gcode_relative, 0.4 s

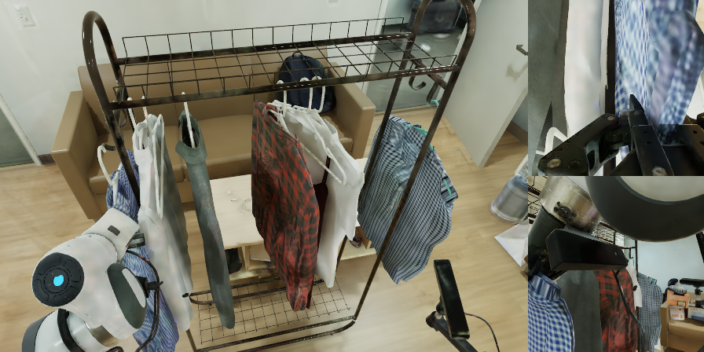R 635 380 768, 72 0 -70, 0 100 0, 16. Camera 98 157 1426, 71 -16 -69, -22 -98 0

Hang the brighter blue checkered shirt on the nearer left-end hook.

G91 G1 X6.9 Y-0.7 Z-0.2 A0.0 B0.0 C0.0 S0.0
